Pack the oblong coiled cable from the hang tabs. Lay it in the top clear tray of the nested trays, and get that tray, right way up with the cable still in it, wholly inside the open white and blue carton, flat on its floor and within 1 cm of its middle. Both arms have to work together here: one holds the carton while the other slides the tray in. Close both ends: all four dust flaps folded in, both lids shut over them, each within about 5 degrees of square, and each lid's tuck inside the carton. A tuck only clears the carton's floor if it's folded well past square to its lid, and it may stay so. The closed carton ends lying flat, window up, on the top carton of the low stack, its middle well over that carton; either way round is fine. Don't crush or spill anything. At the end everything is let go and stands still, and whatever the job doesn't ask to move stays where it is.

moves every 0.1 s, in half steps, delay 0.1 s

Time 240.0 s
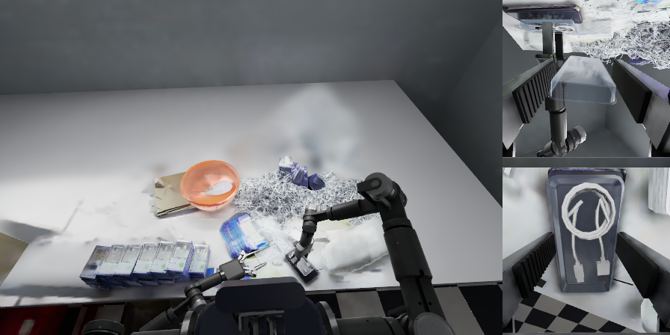C548 R558818373502600501583497556061e611673365 L512795370585522547451501587058e380781273

R500502500
R500504500
R500506500
R500506500
R500506500
R500506500
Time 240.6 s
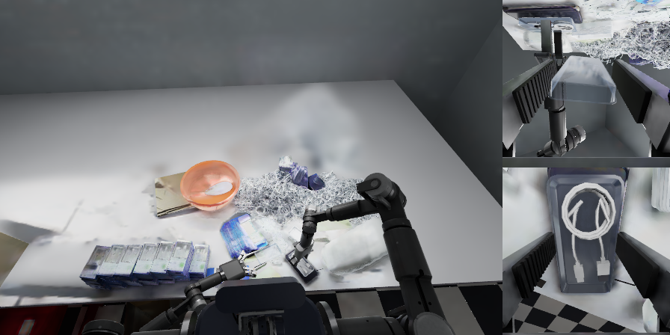C548 R558819372502600501583498556061e611674365 L512795370585522547451501587058e380781273

R500504500
R500504500
R500506500
R500506500
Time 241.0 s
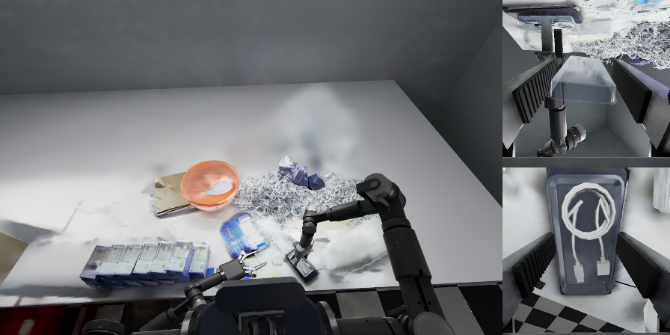C548 R558820373502600501583498556061e611675365 L512795370585522547451501587058e380781273

R500506500
hold
hold
hold
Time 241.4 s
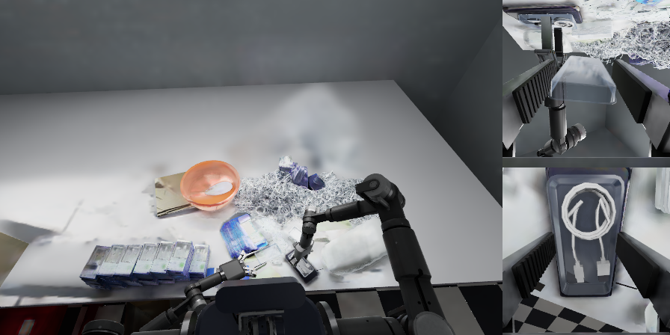C548 R558820373502600500583498556061e611675365 L512795370585522547451501587058e380781273

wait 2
R500500500500502500514
R500500500500502500514
R500502500500500500512
R500500500500500500505
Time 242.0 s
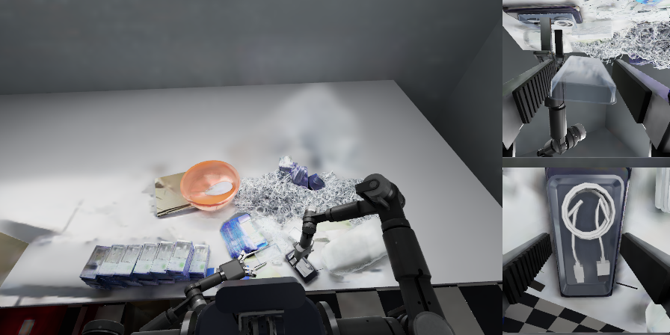C548 R558820373502600501583498555072e611675365 L512795370585522547451501587058e380781273

hold
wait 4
R500492500
R500484500
R500476500
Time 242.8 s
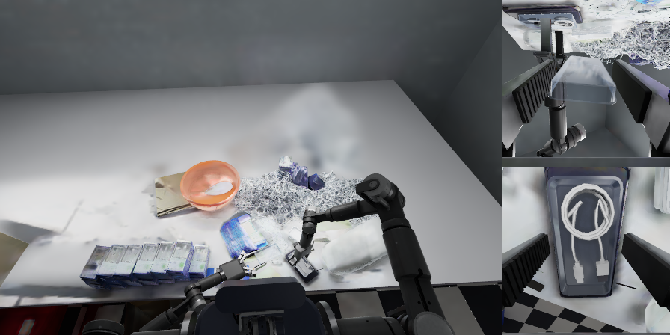C548 R559819373503600501583498555073e612674365 L512795370585522547451501587058e380781273

R500472500
R500470502
R500470502
R500476502
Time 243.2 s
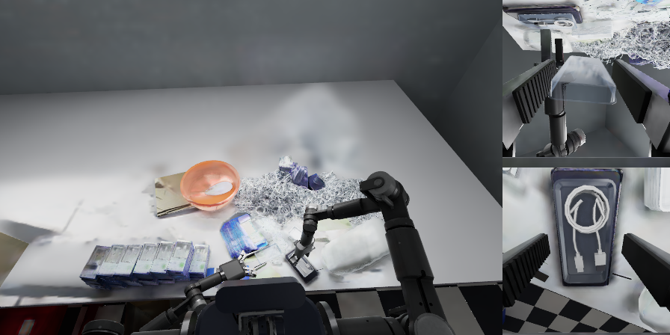C548 R559813372503600501583498555073e613670364 L512795370585522547451501587058e380781273

R500476502
R500472502
R500470504
R500472502e516488495
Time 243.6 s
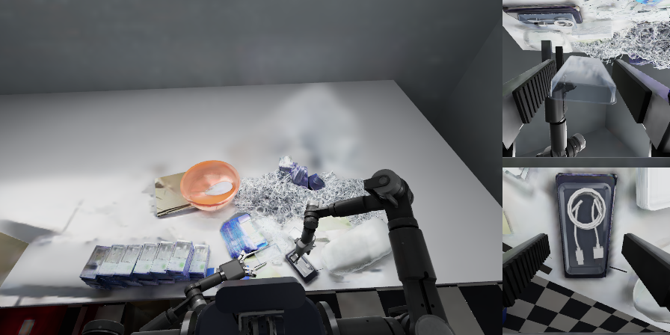C548 R559808373503600501583497555073e614667363 L512795370585522547451501587058e380781273

R500472502e516490495
R498470502
R500474502
R500474502
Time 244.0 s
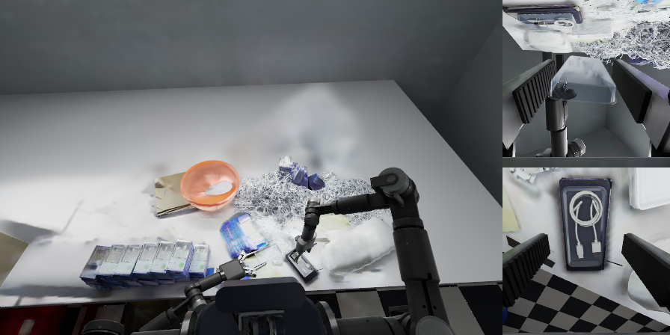C548 R558802373503600501583497555073e616663362 L512795370585522547451501587058e380781273

R500472502
R500470502
R500470502
R500470502
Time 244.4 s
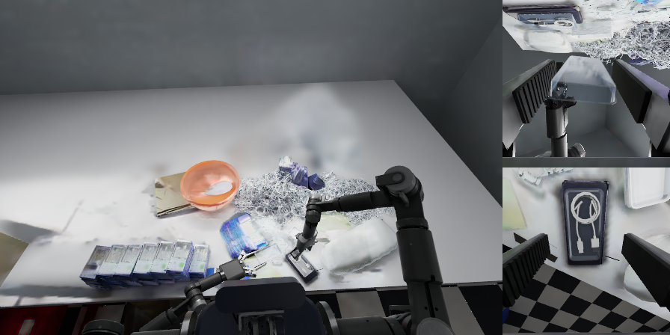C548 R559797373503600501583497555073e618660361 L512795370585522547451501587058e380781273

R500474502
R500486502
R500496502
hold
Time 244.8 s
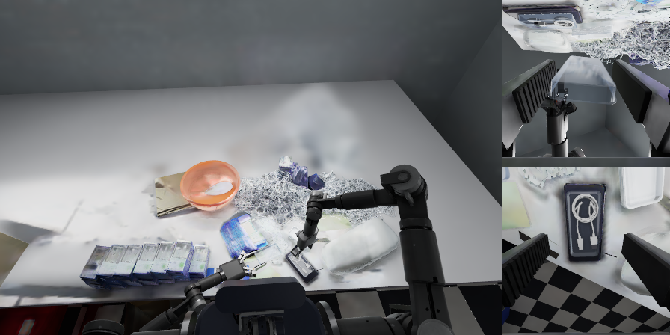C548 R558793373503600501583497555073e618658360 L512795370585522547451501587058e380781273

hold
Re502500500
R494500500500508502500e500500500
R488500499498516502500e496500502
R484498499498522504500e492500502
R478498499500528504500e490498502
